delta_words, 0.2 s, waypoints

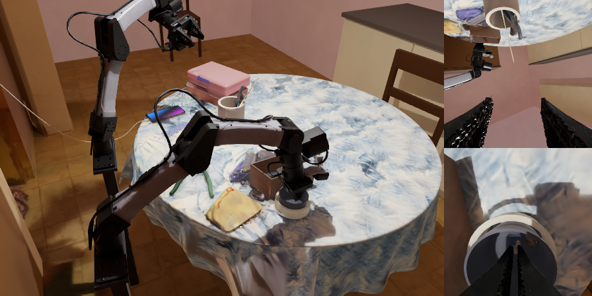R 224 726 791, 22 97 9, 32 1 -95, 8. L -92 411 1275, 80 42 -43, 53 -16 83, 60. Camera 770, 0 57 82, 100 0 0

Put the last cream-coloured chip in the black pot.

R left 1 down 1 tipaway 0 open 6 L down 1 tipaway 0 close 1
